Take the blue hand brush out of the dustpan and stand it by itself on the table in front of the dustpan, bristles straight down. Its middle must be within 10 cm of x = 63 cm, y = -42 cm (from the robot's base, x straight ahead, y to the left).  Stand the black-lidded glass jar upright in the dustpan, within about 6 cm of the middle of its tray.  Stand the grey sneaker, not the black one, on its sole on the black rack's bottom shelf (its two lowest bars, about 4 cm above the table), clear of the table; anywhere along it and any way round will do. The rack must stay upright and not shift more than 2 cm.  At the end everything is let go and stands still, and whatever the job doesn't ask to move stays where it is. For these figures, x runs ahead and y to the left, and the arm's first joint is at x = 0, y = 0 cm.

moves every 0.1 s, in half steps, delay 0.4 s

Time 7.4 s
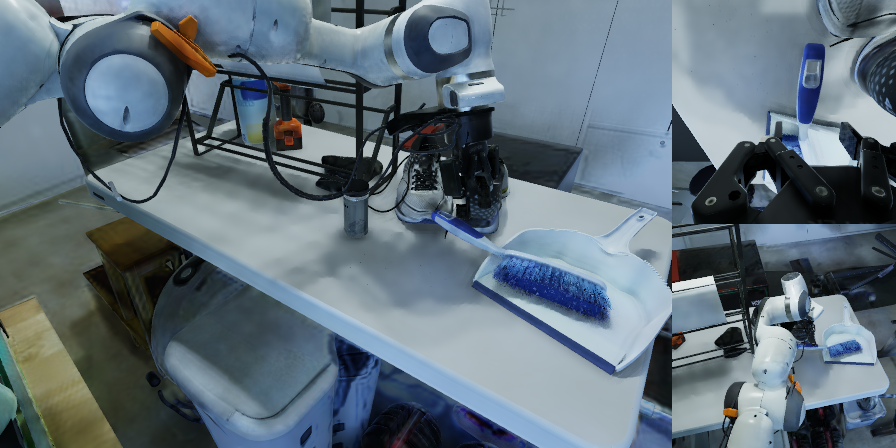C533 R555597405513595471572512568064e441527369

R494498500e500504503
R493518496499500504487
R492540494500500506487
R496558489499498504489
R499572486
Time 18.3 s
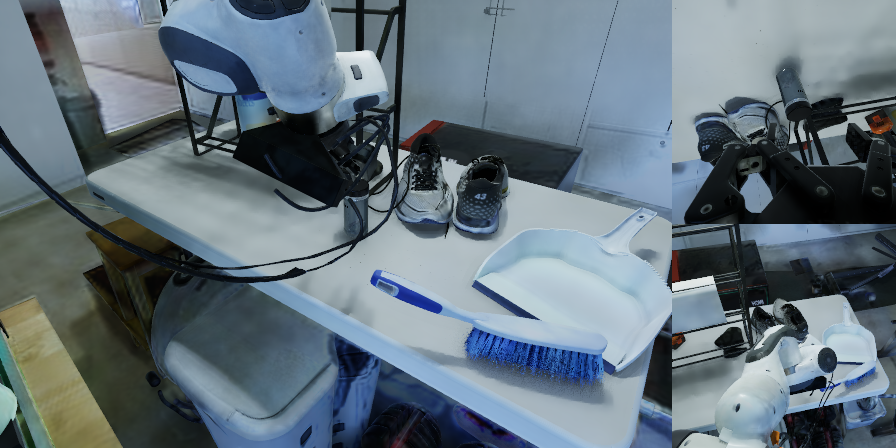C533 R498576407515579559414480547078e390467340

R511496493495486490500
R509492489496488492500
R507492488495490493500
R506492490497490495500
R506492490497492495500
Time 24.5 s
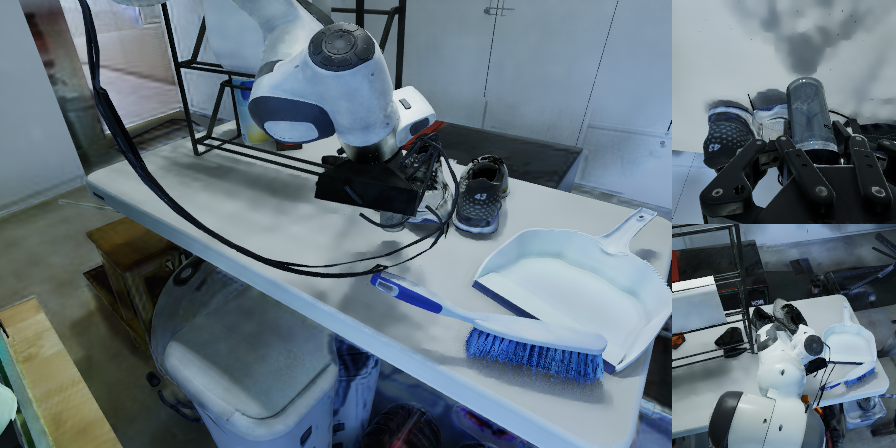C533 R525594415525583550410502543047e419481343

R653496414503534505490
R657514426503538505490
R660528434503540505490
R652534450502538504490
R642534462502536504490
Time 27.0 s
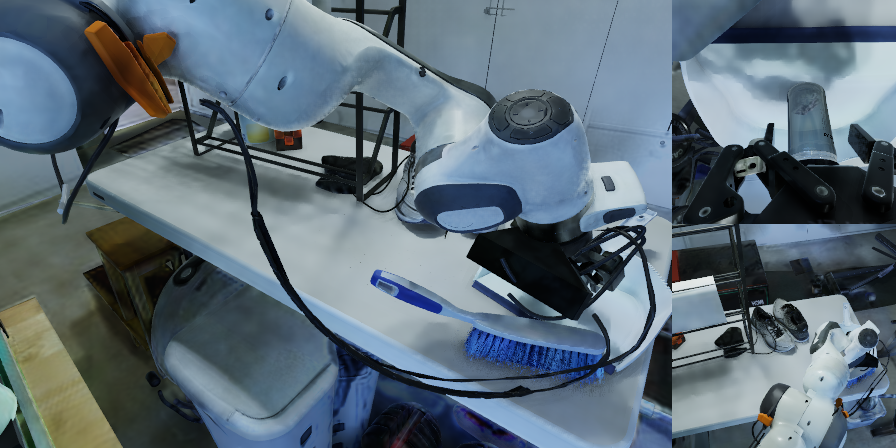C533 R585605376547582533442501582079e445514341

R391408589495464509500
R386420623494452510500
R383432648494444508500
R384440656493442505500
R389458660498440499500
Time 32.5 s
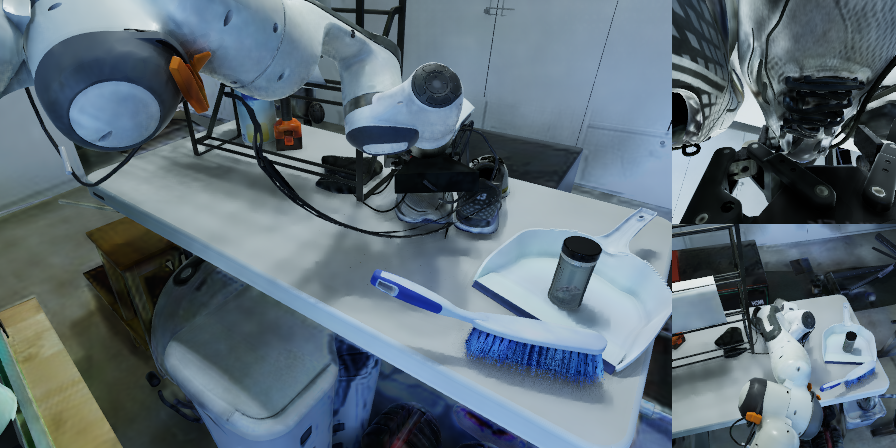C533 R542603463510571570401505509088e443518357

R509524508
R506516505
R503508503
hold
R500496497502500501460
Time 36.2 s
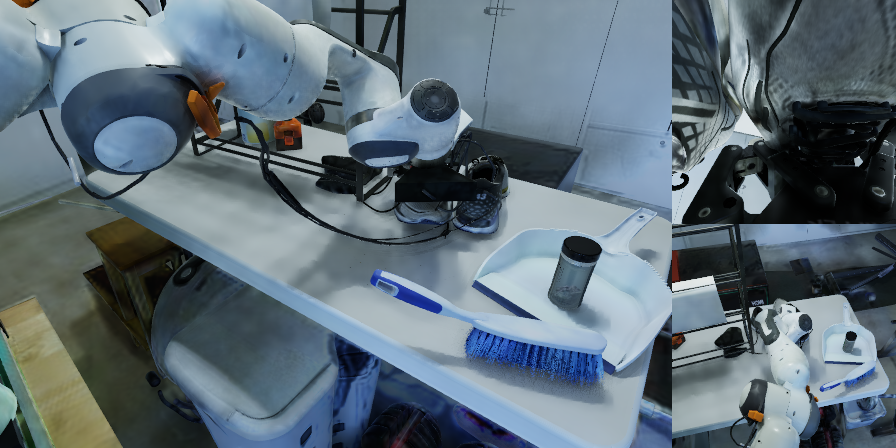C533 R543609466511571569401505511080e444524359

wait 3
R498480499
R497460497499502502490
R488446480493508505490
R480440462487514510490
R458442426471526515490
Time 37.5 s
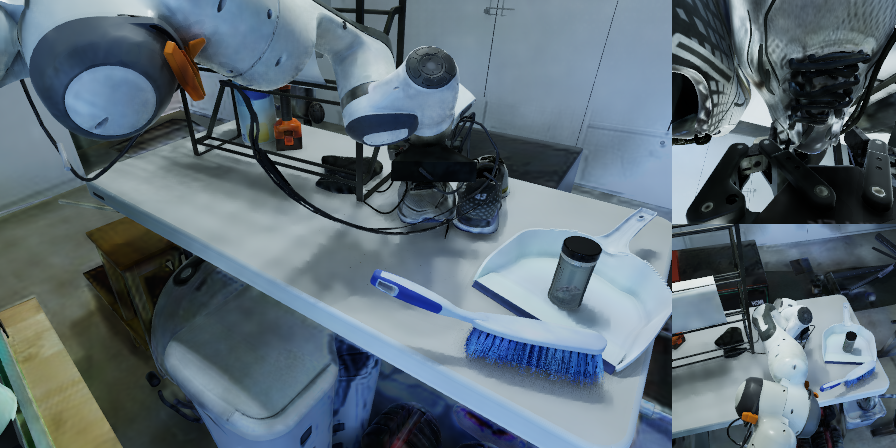C533 R543598461515575564402503519070e440513358

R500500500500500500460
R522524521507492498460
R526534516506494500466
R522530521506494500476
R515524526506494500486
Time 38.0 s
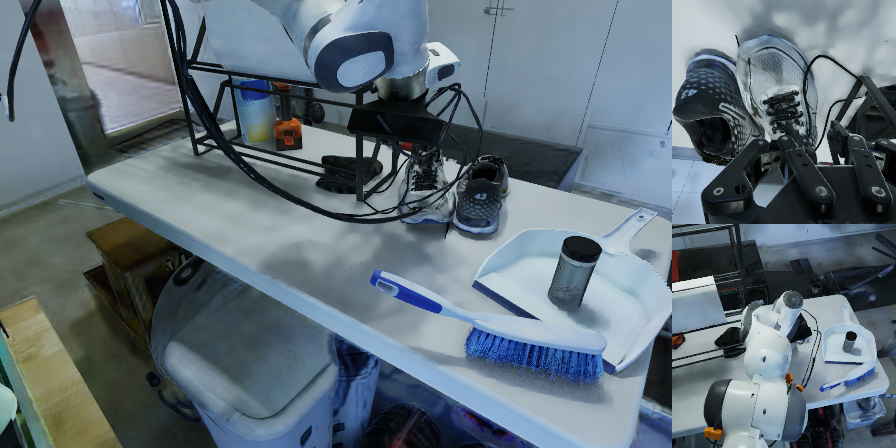C533 R532587442517590539409499542040e425491358

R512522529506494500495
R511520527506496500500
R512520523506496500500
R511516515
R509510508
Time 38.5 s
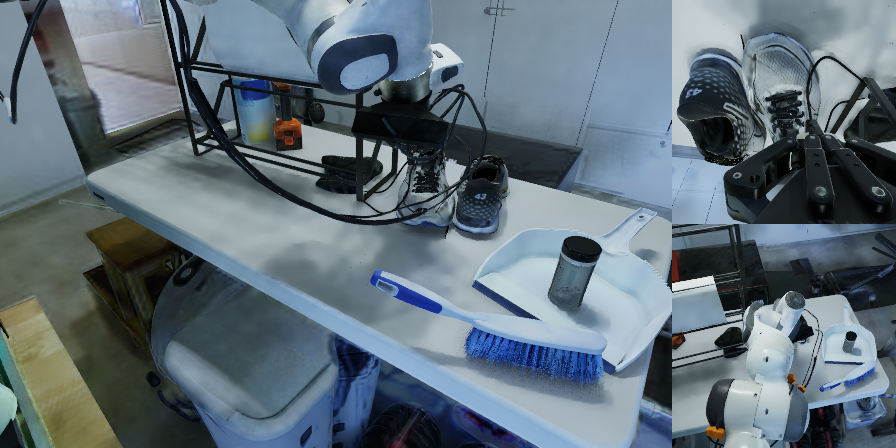C533 R533588441517590540409499541001e426492358

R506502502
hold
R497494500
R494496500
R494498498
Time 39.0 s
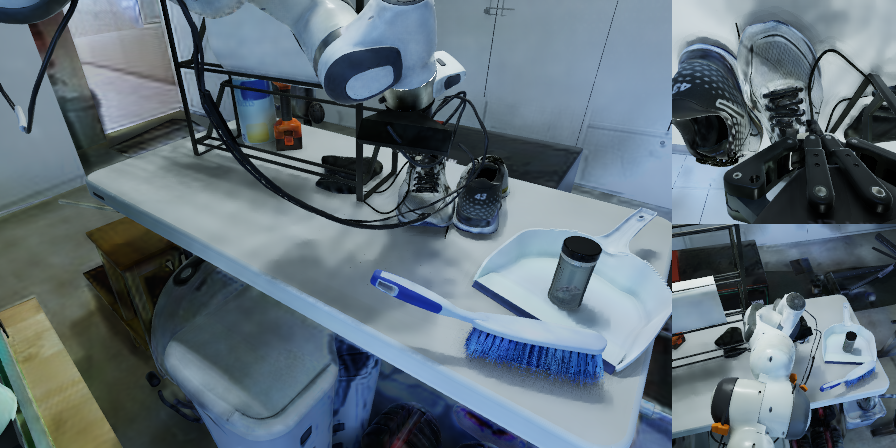C533 R535591444516589542408498539001e429495358

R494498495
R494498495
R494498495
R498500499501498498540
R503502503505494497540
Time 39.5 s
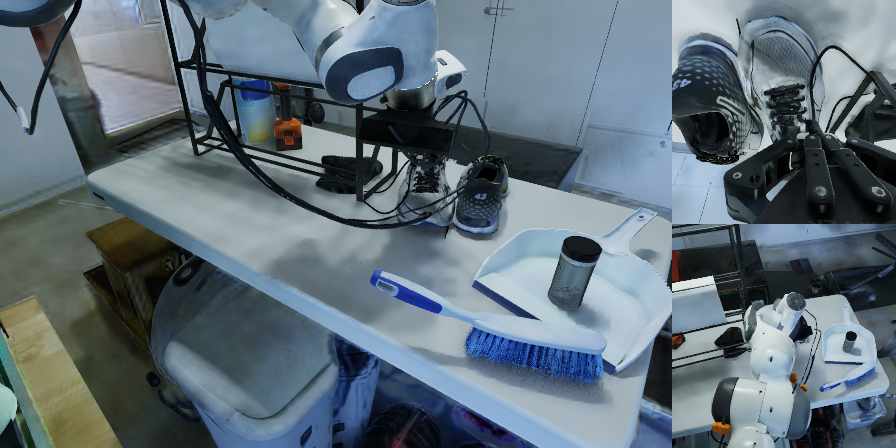C533 R536590445517589543408498539001e429496358

R506506505510492495540
R509510508511490493540
R512514507511490493540
R514516509511490493540
R514516512511490493540
R515516513512490495540
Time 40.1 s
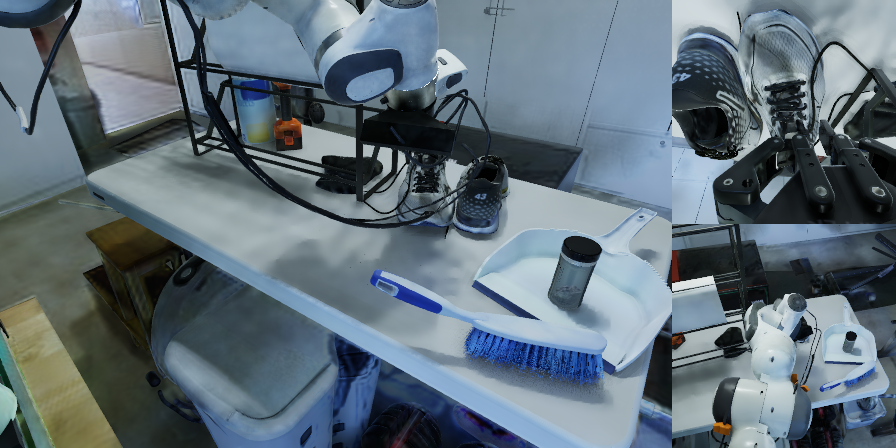C533 R536590446517587546407499537026e429496358

R517514514512488495531
R518514515512488495522
R523512517514488493513
R524510518514490493500
R524512521514490493500
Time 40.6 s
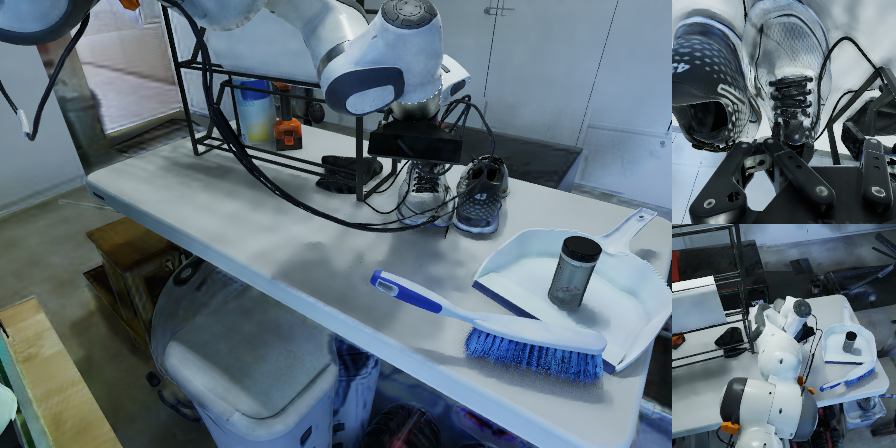C533 R538591447518583552405501531072e432498355

R524512521514490493500
R524512521514490493500
R526510522514490493500
R528514523515488492500
R529518527515488492500
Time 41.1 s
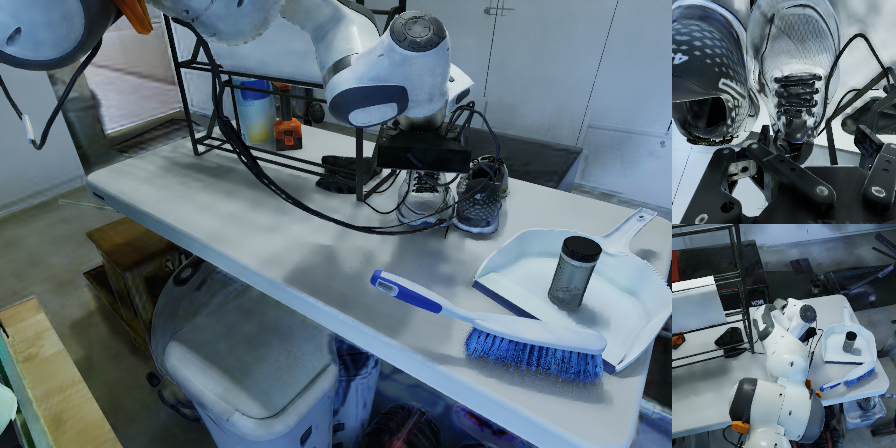C533 R539593448517579559403502525089e435501352

R527532536514490493500
R524546543511494496500
R521556549508496496500
R517560554505498497500
R516558553
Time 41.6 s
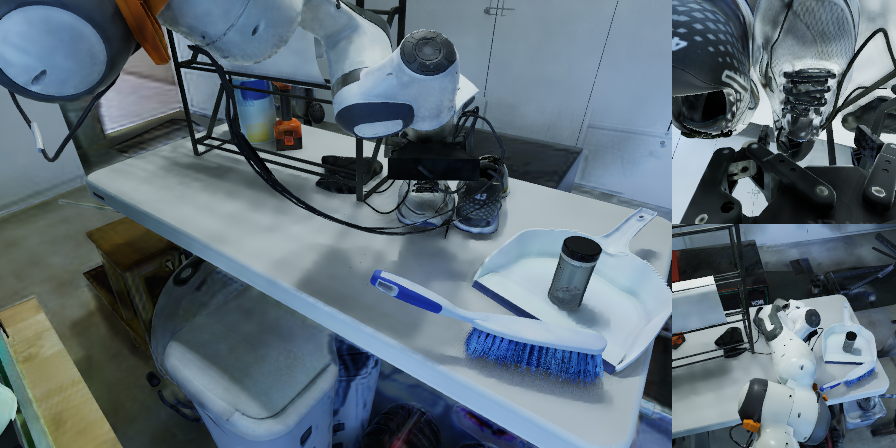C533 R542594451516574565402505518089e439506350

R516552550
R515546544
R510546537
R507538529
R505532522
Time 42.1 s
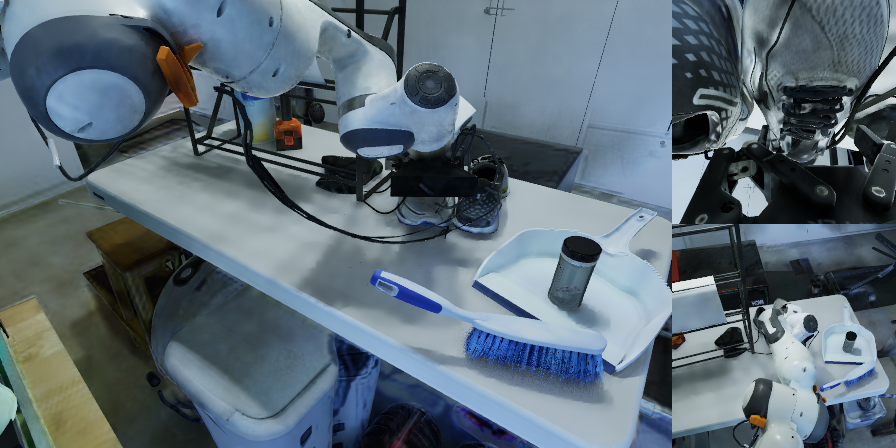C533 R543603457515571568401505517089e443514353

R503526515
R502522513
R502520510
R504518508
R502516507
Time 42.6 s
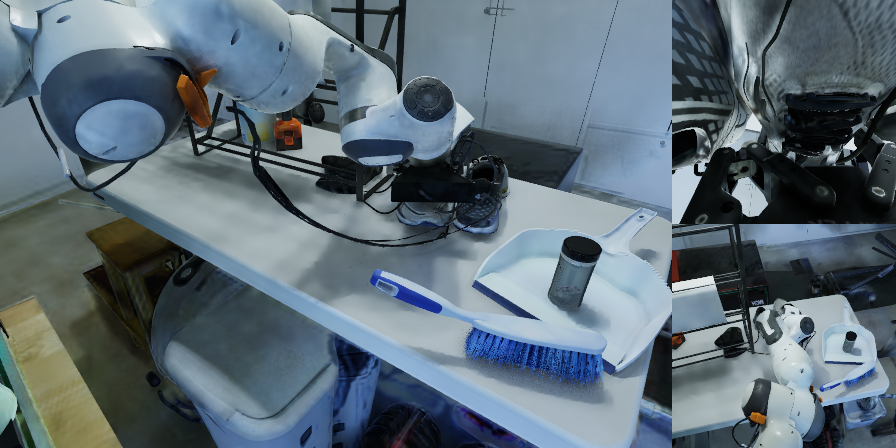C533 R544607461516570570402505517089e444519355

R502512504
R500506500499500502460
R500498497500502503460
R498496496500502503460
R497496497499500502460
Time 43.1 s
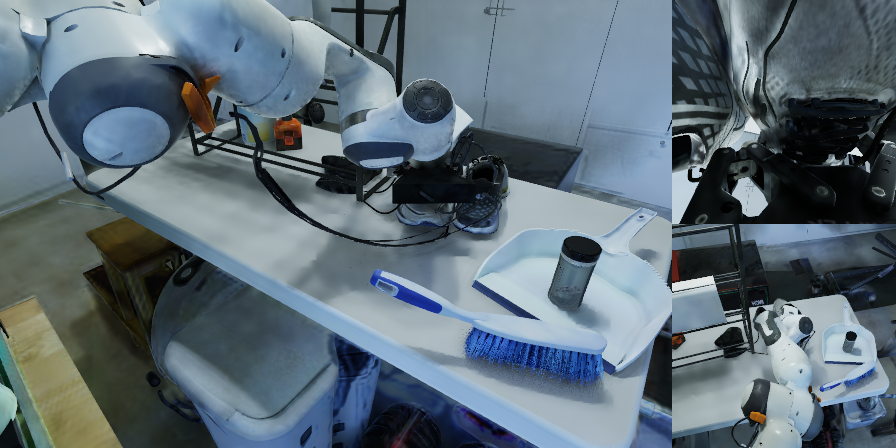C533 R544608462516571569401507516089e444521357

R497498497499500502460
R497498497499500502460
R497498497
R497498497
R497498497
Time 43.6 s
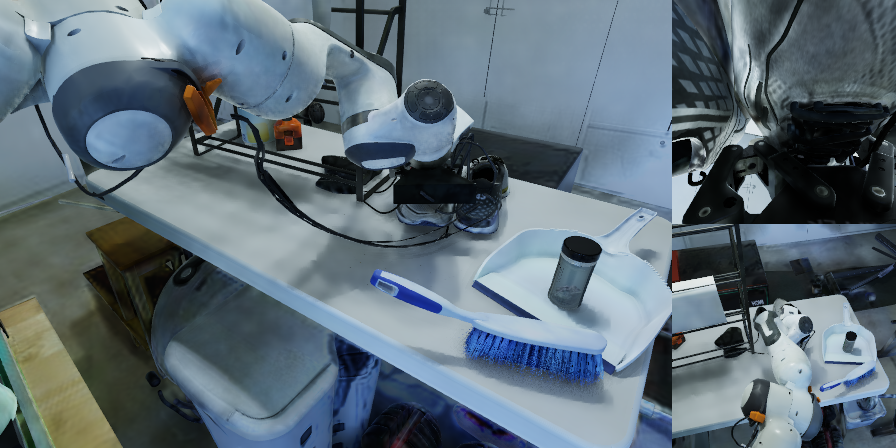C533 R545609463516571569401506516079e444522357

R497498497
R495474493
R494450492499502502490
R482436472490510505490
R473422451484516507490
R451412412469530515490
R431408377458542522490
R412406347450552528490
R396404329446560530490
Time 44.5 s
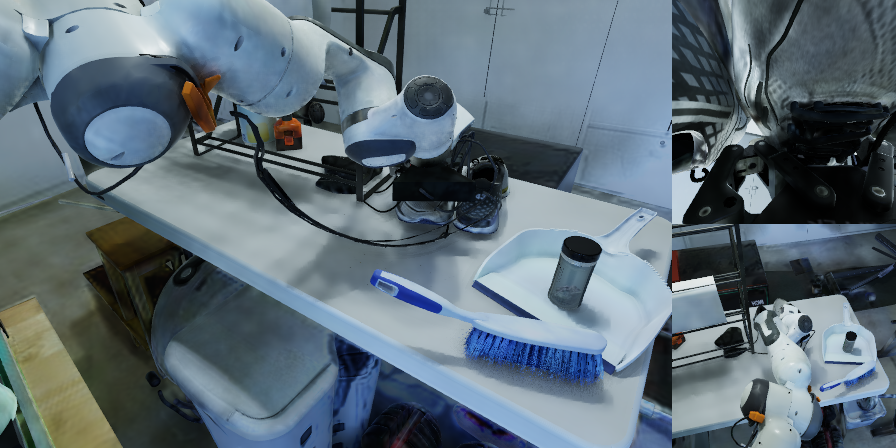C533 R545607462516572567402505518079e443519357

R376410330450566528490
R361416339457572526490
R343432370469574521490
R329446393477574518490
R323460421488572511490
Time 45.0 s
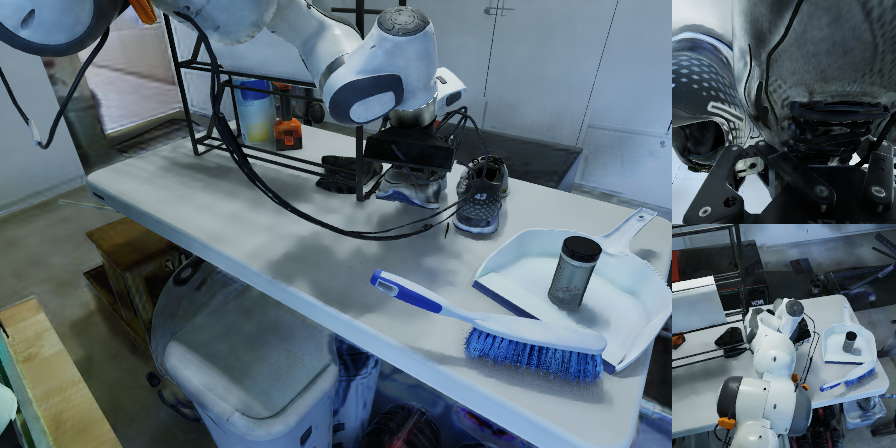C533 R537596446520589542409500542079e430499360

R322470441495570506490
R329476458500566500490
R338478468505562494490
R348482482511554491490
R355486493513548488490
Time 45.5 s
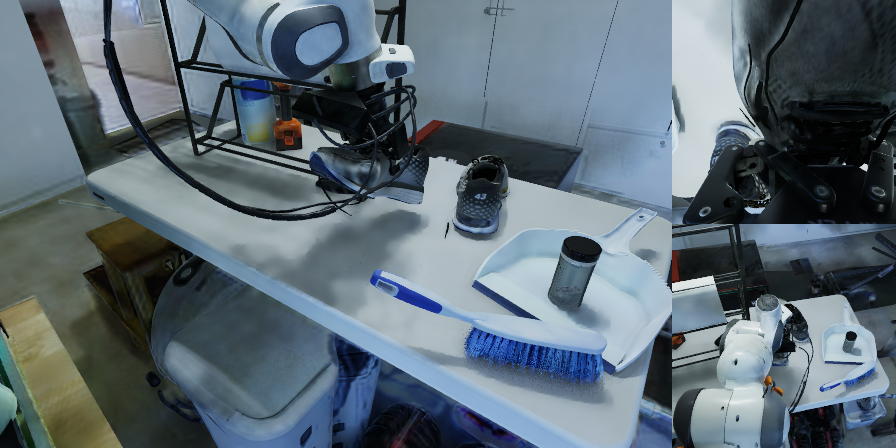C533 R514587431522596515436503577079e410480359

R366488504513538485490
R373492514514532480490
R385494528515522476490
R393496538516516474490
R401500550518508473490
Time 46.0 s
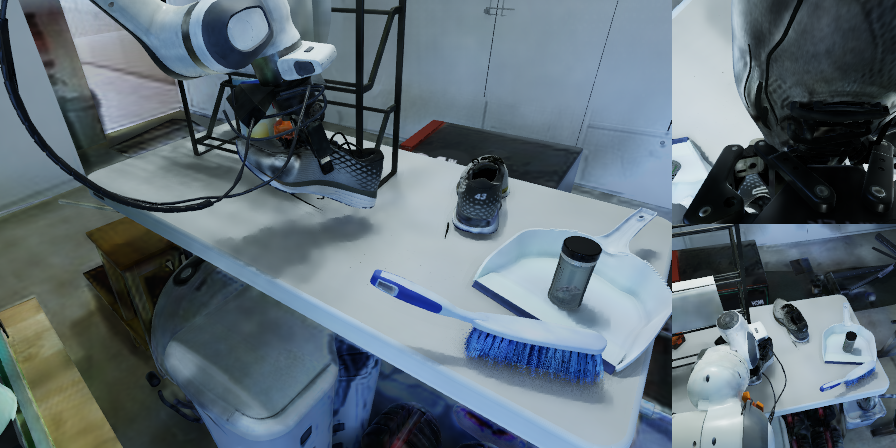C533 R489586433530595506467504594079e395472355

R410502560517502470490
R419504568516494469490
R426506576514490468490
R433512577513490469490
R441512576511492468490
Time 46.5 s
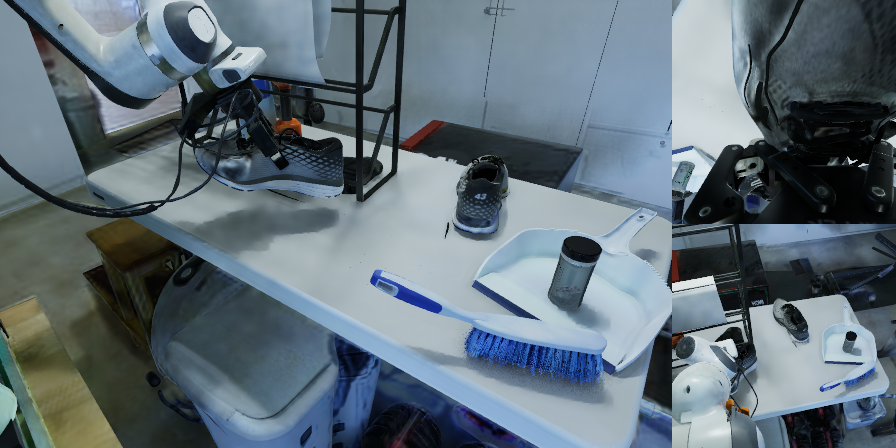C533 R471587444548588508479502598079e388470355

R455510566509494471490
R464506558506494474490
R479502534503496484490
R493498512501498493490
R503494497
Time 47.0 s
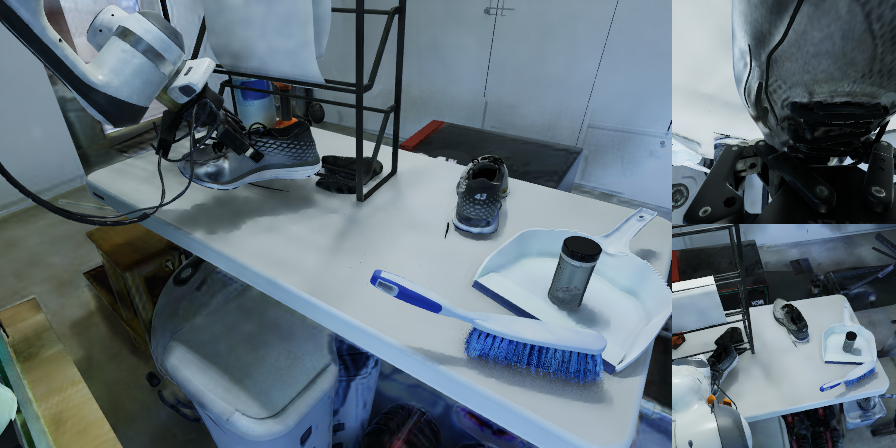C533 R457589459564574519473498596079e386471360

R505492488
R504492485
R503494484
R501496483
R499496486
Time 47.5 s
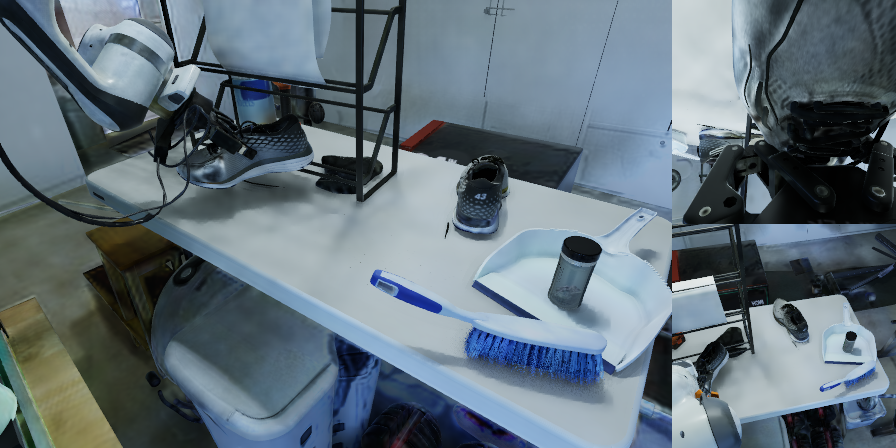C533 R453591467570568523471498596079e386473365

R495496488
R493494489
R494494492
R495494493
R498496496
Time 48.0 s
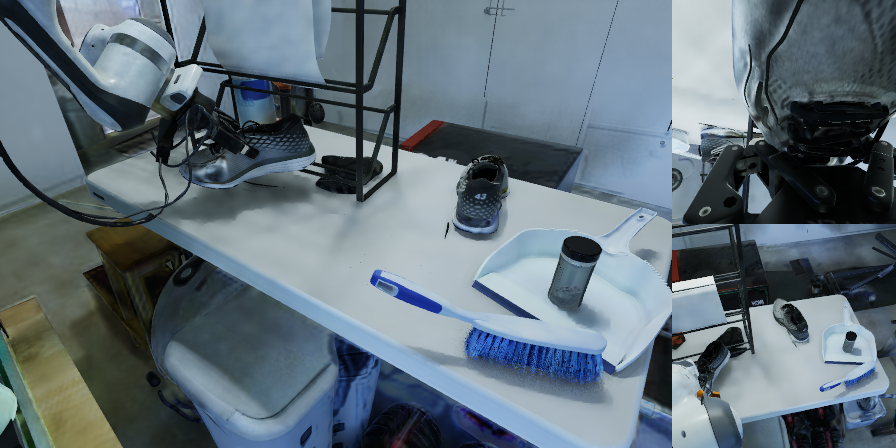C533 R455591466570568522471498596079e387473365

hold
hold
hold
hold
hold
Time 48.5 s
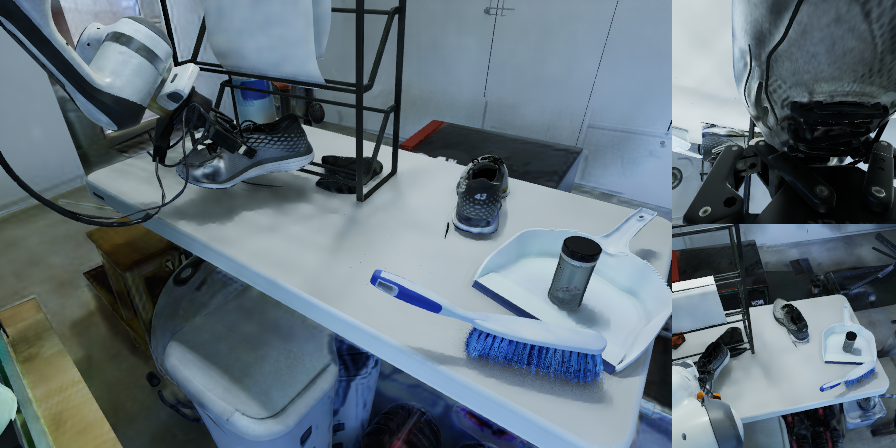C533 R454590465570568523471499596079e386473364

R515506523
R529508546
R548512574
R561520596
R564530604502504501490
R563536608
R555538599
R549536591
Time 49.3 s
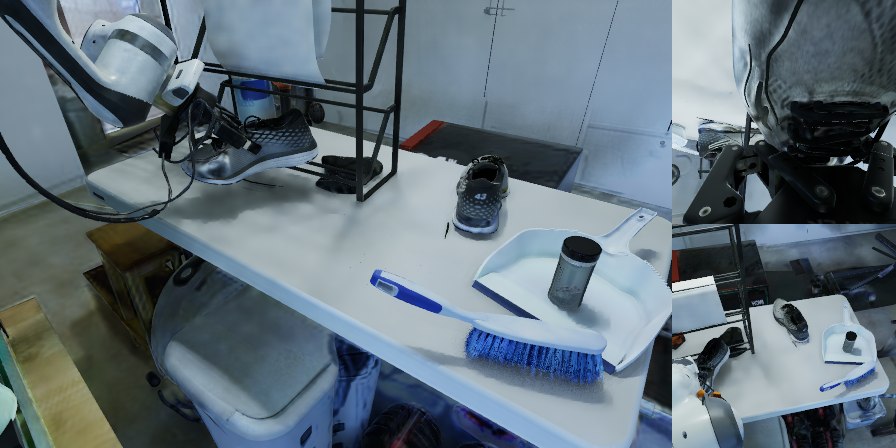C533 R457588468571567523470499595079e387474366

R541532579
R536528569
R529530559
R524534549
R516536537
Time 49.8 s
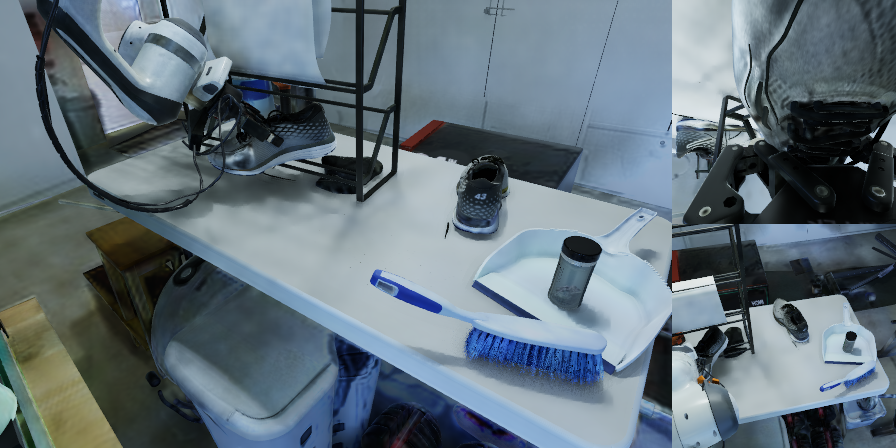C533 R466591482571567523471499596079e393481376

R510538529
R505532522
R505524519
R503518518
R503514518
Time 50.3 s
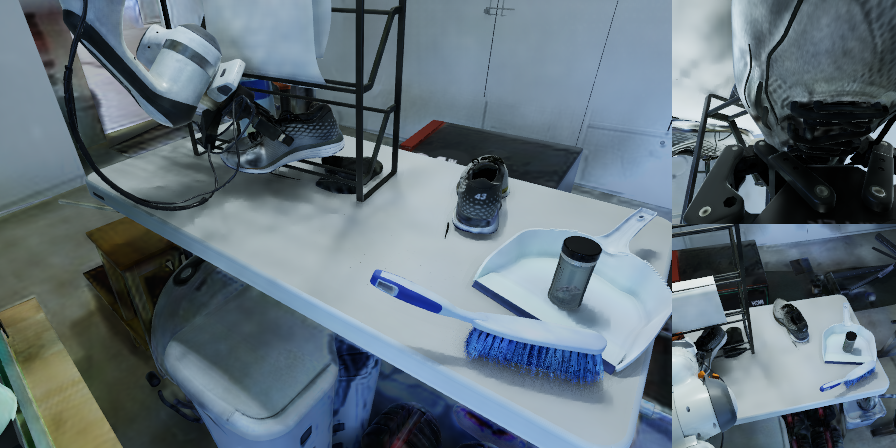C533 R470594489571567523471498596079e396487381

R501514517
R503516515
R501516514
R502512510
R500508506
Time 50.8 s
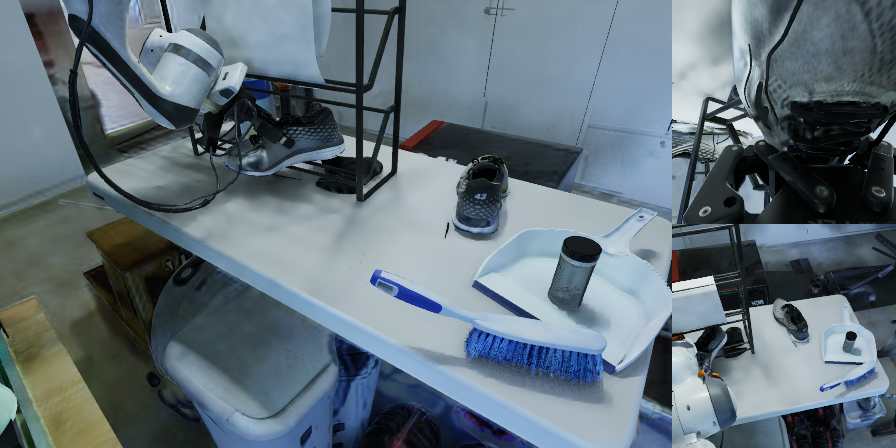C533 R471595490571567523471499596079e397488383

R500508506
R500508503
R500508503
R500508503
R503504500500500500514
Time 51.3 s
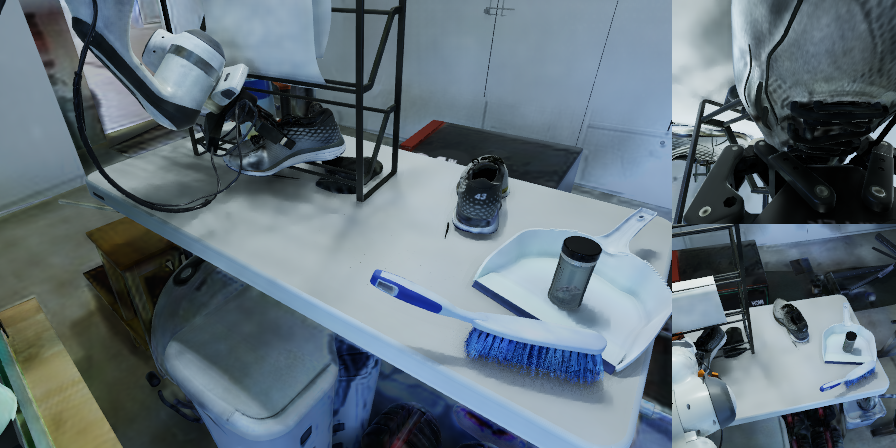C533 R471596491571567522472498596079e398489384

R503502497500502500510
R502502494500502500510
R502502491500500500505
R494490485501500498500
R488476480503500497500
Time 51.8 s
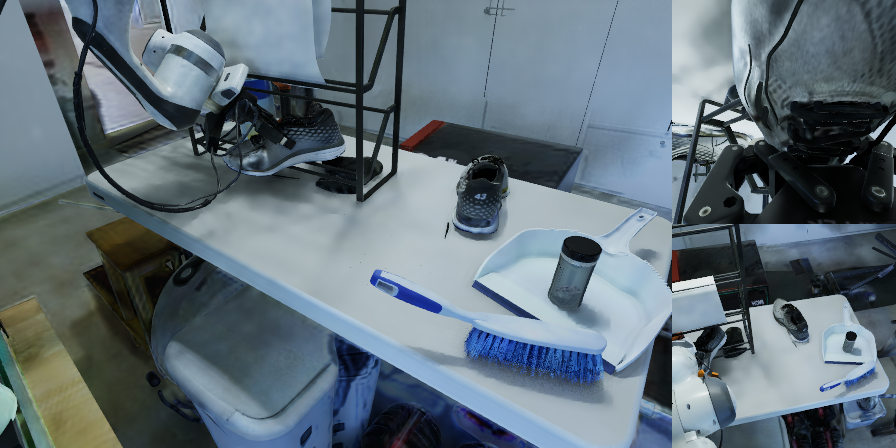C533 R471596491571567522472498596081e398489384

R479460475507500495500
R469444469508500494500
R444444458507500495500
R420450446504500495500
R402456430
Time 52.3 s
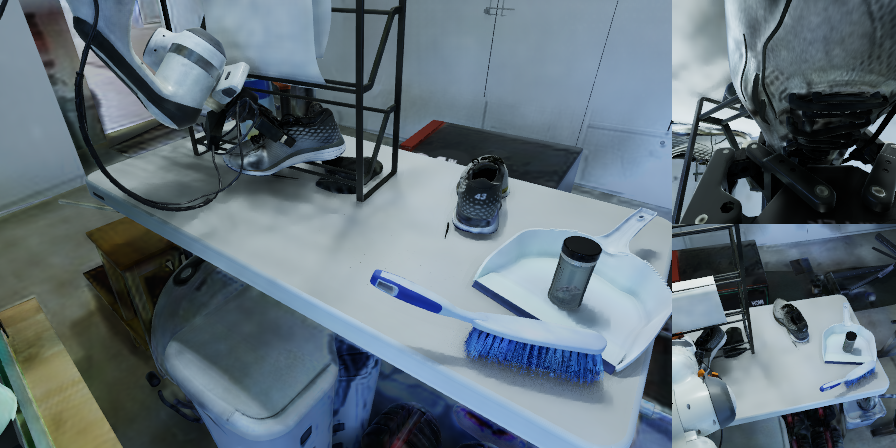C533 R472595492571567522472498596089e397489384

R389458417
R386456396
R387454379
R395456373
R404458372
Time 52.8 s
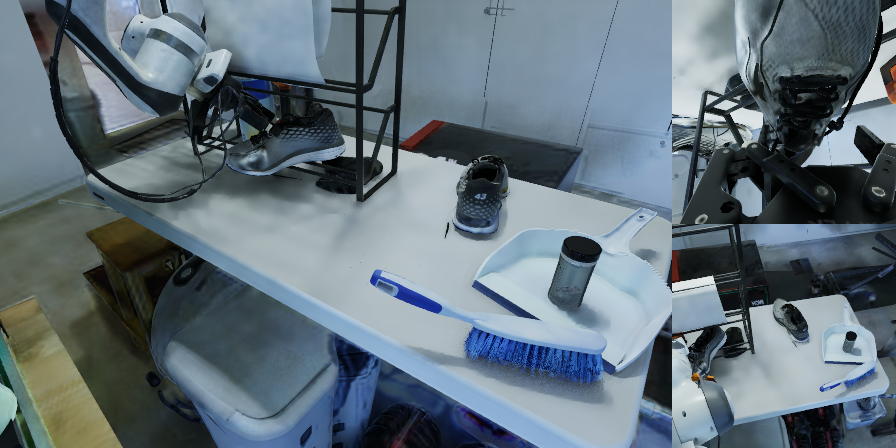C533 R463587490572565525472495596089e392483378

R420466383
R433474396
R455484417
R470494436
R482500450
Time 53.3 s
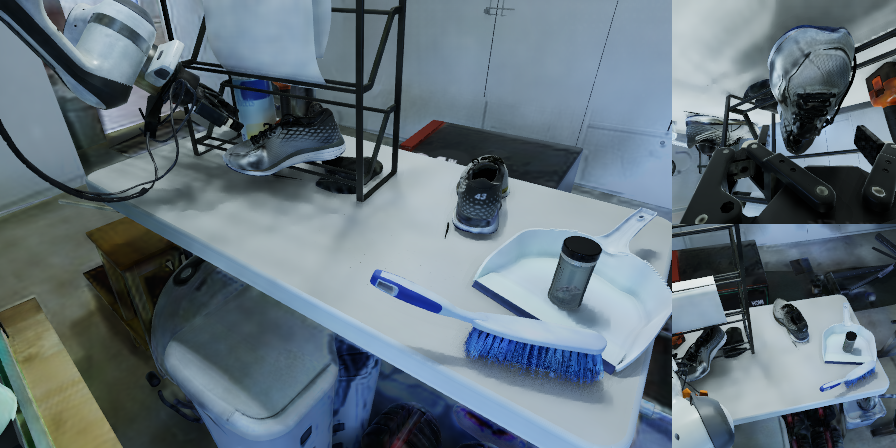C533 R445580478572564525471495596089e384473367

R487504460
R488504464
R488504464
R490502468
R491500477
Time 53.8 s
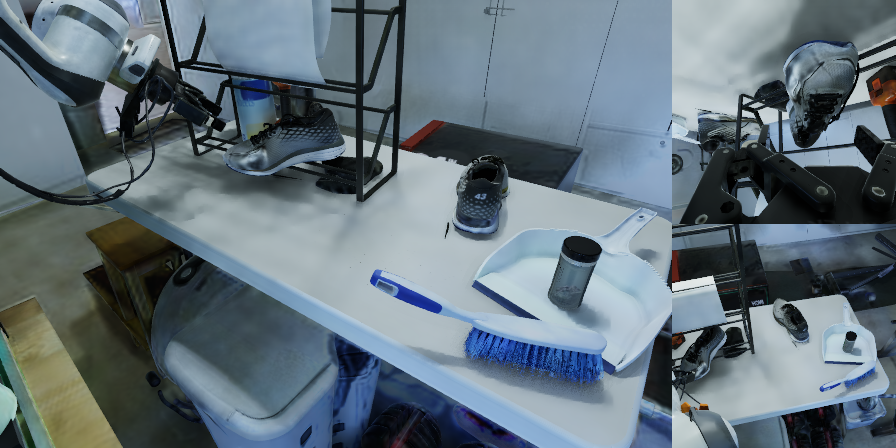C533 R439577471573564525470496595089e379469358

R495498488
R498498496
hold
R503502503
R503502505
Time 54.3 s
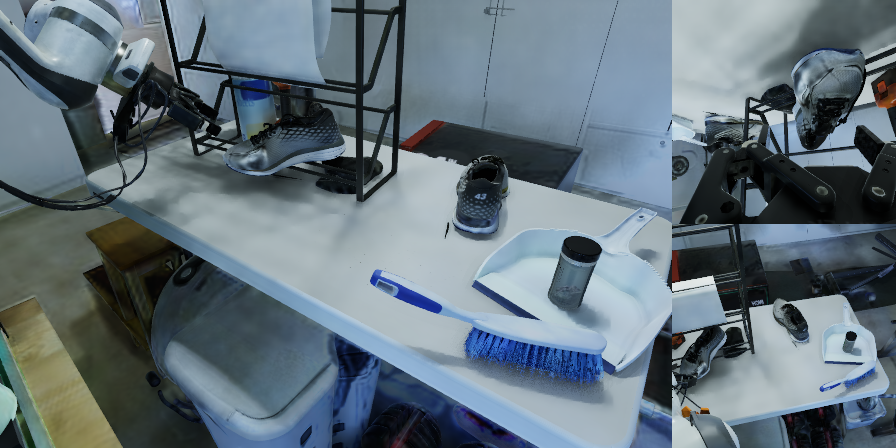C533 R438577467573564524472495596089e378469356

R503502505
R502502504
R500502506
R500502506
R500502506
R500502506
R500502506
R502502504
R502502504
R502504504
R502504504
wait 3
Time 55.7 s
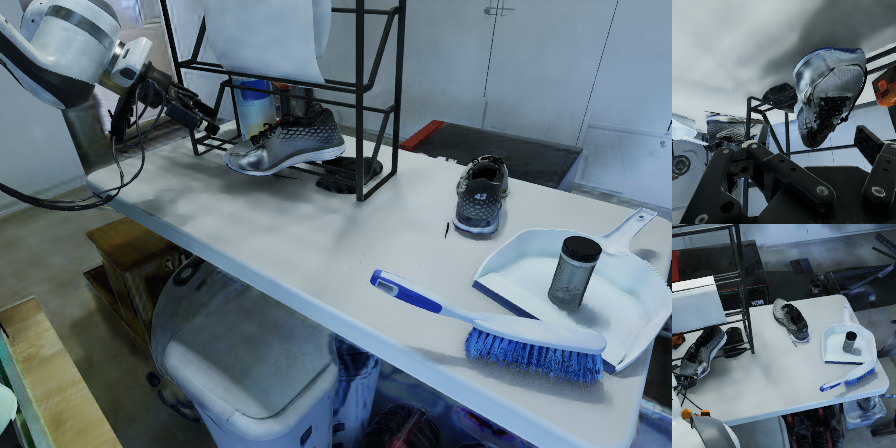C533 R438577466573564524472495596089e378468355

hold
hold
hold
hold
hold
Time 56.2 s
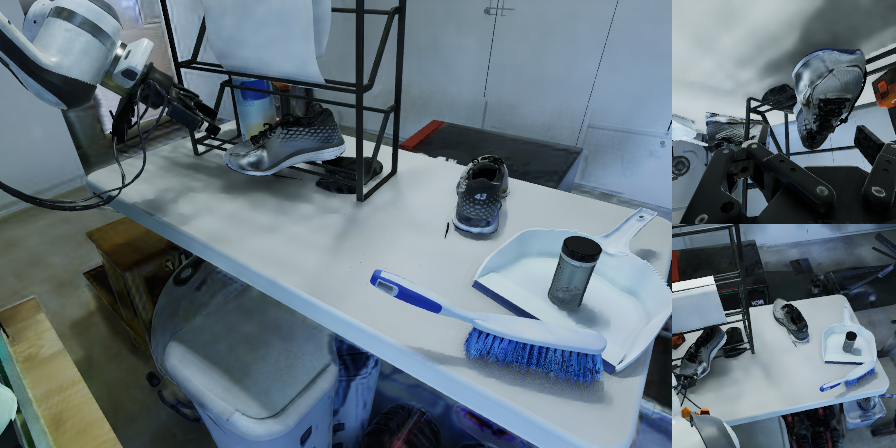C533 R438578467573564524472495596089e378469356

hold
hold
hold
hold
hold
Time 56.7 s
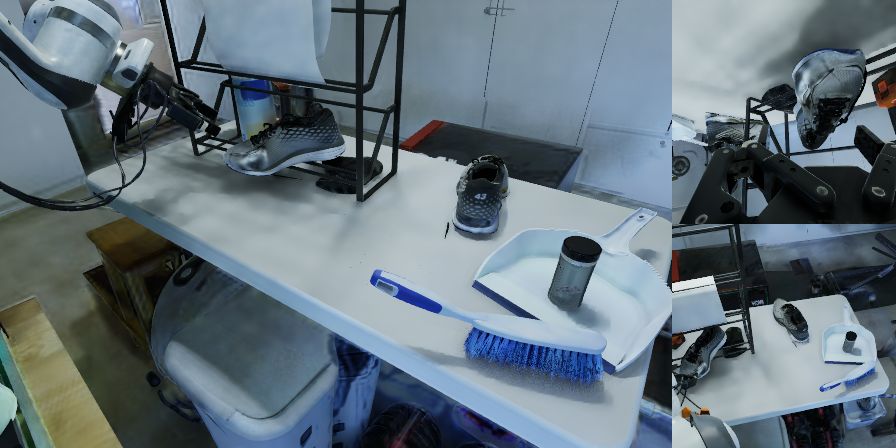C533 R438578467573564524472495596089e378469356

hold
hold
hold
hold
hold
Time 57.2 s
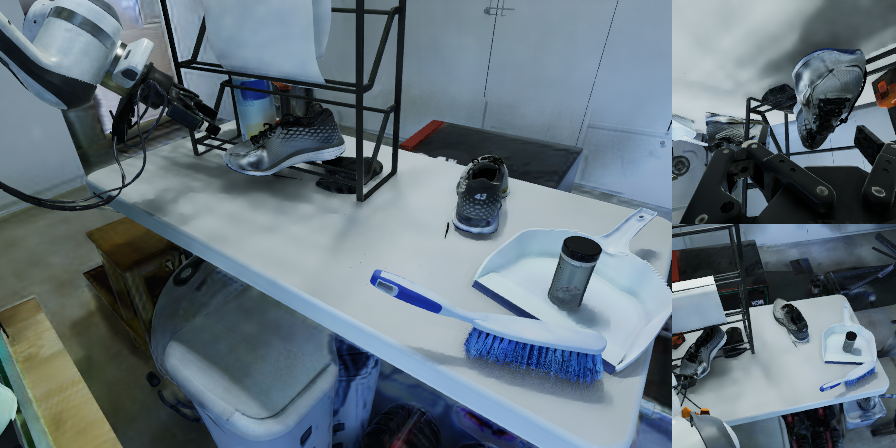C533 R438578467573564524472495596089e378469356

done
